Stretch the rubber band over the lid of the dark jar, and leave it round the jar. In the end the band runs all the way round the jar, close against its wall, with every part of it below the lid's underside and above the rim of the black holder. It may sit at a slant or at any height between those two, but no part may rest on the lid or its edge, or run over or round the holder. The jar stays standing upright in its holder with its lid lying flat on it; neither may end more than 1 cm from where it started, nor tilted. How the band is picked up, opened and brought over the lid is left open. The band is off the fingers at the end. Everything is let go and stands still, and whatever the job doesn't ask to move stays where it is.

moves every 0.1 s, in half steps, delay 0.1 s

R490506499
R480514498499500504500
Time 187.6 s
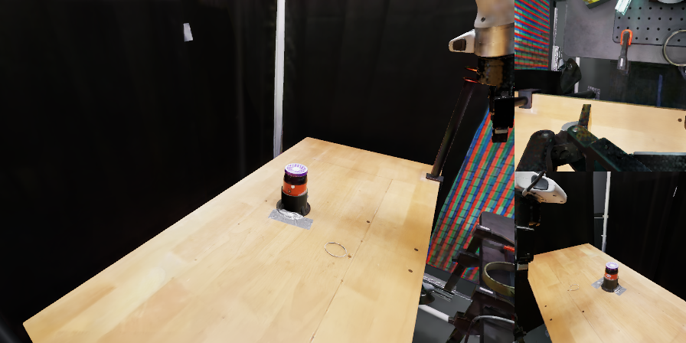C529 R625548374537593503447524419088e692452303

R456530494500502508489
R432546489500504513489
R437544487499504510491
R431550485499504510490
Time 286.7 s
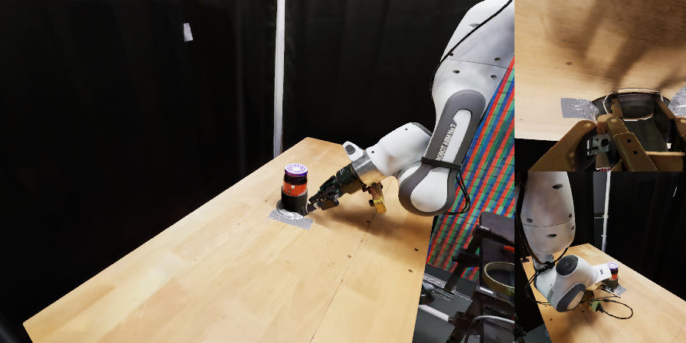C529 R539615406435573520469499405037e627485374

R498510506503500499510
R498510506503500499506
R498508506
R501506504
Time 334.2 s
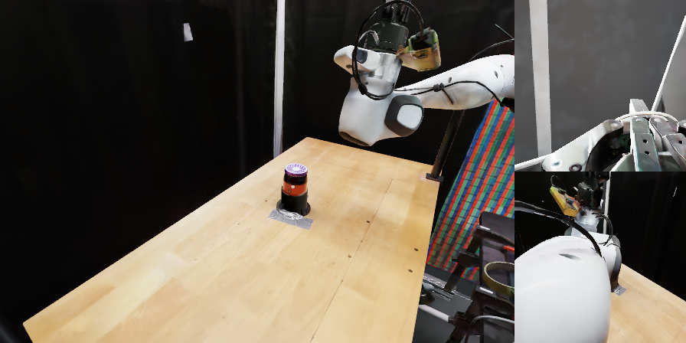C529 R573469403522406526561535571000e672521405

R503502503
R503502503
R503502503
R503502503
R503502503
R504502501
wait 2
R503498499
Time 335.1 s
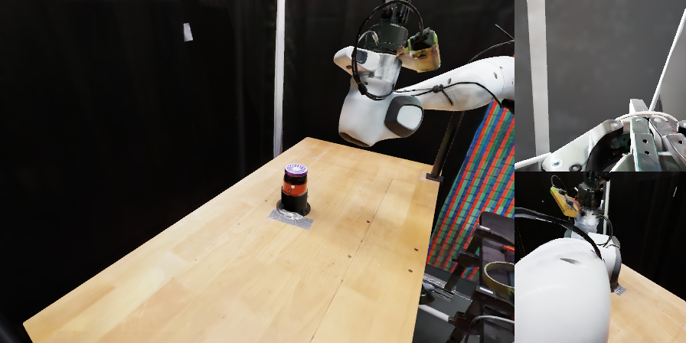C529 R573470404523407527561536571000e672522405

R501496496
R501496496
R501496496
hold
hold
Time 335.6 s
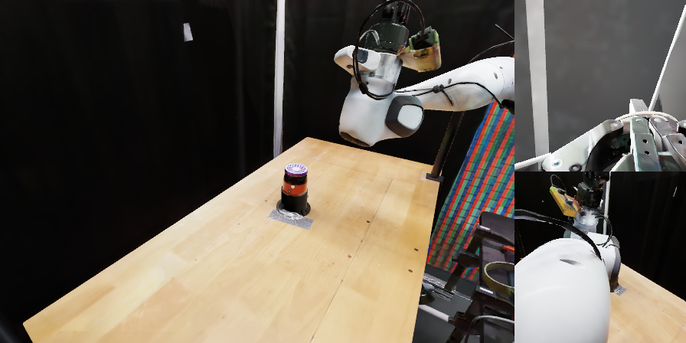C529 R573469404523407528561536571000e672522405

hold
hold
R489494488508500494515
R479490474516500488515
R462484455526500479527
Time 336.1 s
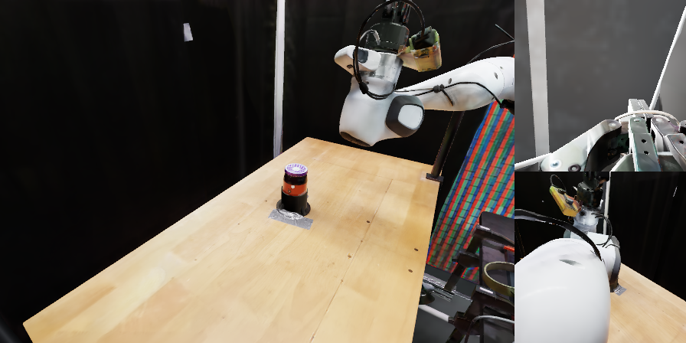C529 R573469403522406527561535571008e673522405

R450478440534500471518e514422488
R439478426542500465530e516400484
R435478415549500463522
R430488409552500460520
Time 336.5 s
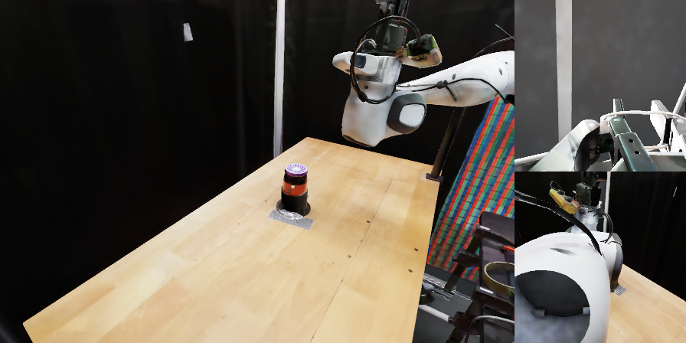C529 R567467397512402516564520575037e674518404

R428498408555500459511
R442506425544500466507
R457510444536500473500
R461518452531498476500
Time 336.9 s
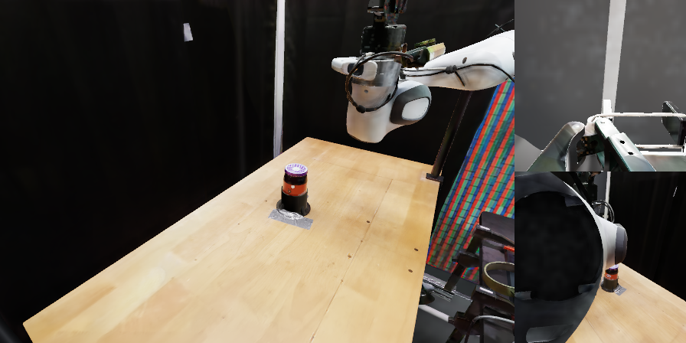C529 R559466387496400497566495575052e676508402

R459524451531496474500
R451530443537496470500
R446534437540496466500
R444536432545496464500
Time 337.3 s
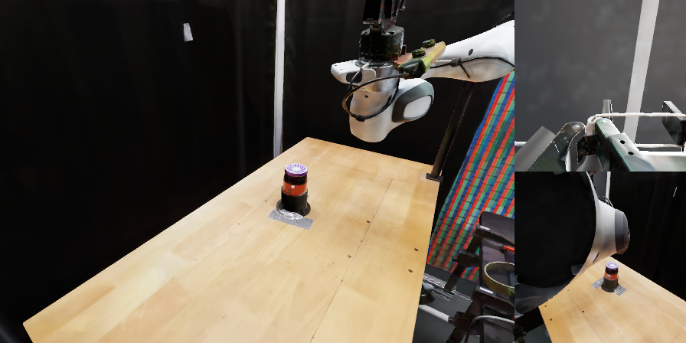C529 R553469380485402484565479573052e677501400

R442538431545494462500
R442540431546494460500
R442544431546494460500e485382434
R445550435547494458500e482384429
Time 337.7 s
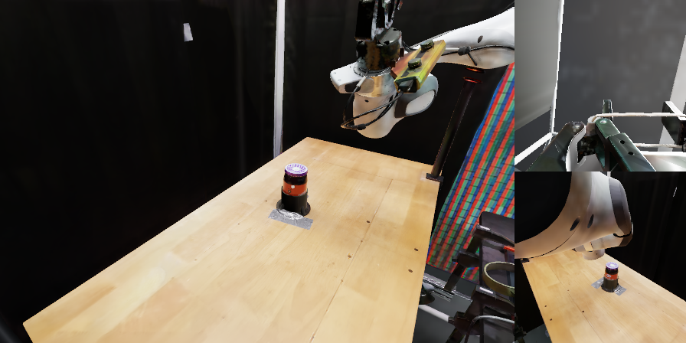C529 R546473372471410468560456567052e677492396

R447558435547494458500
R450566440547494458500
R454570446547496458500
R455574450547496458500
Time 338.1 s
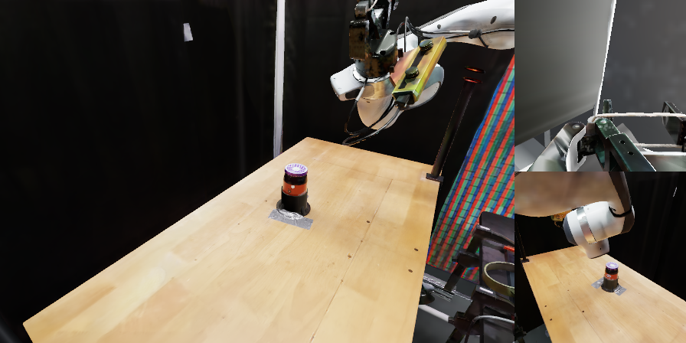C529 R539481363457424451551435556052e676482390

R458576453545496457500
R459578456545496457500
R461578456545496457500
R466580462545496457500
